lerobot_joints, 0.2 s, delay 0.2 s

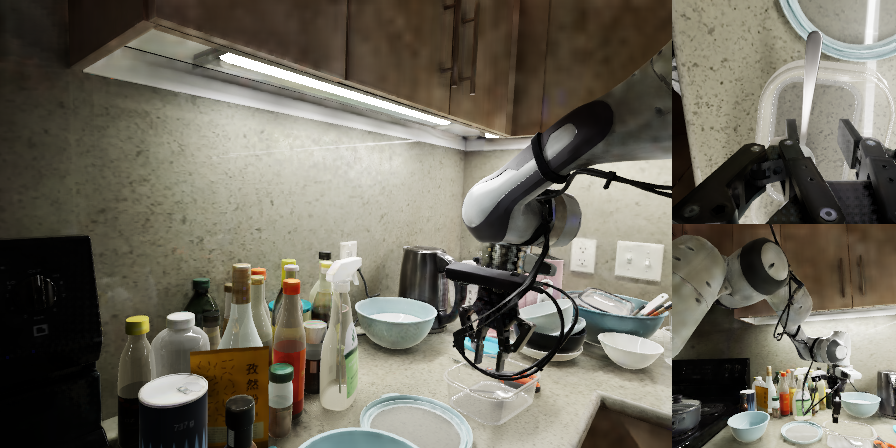R joints -11 30 0 -97 9 125 57, 656 -102 102, -3 12 -99, 95 31 1, 36. Camera 165 475 409, 89 -45 -9, -45 -89 3
{"j1.pos": -10.6, "j2.pos": 30.4, "j3.pos": -0.2, "j4.pos": -96.6, "j5.pos": 8.8, "j6.pos": 124.8, "j7.pos": 57.1, "grip.pos": 41}

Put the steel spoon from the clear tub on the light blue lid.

{"j1.pos": -10.9, "j2.pos": 35.8, "j3.pos": -0.1, "j4.pos": -96.1, "j5.pos": 9.4, "j6.pos": 129.9, "j7.pos": 58.0, "grip.pos": 40}
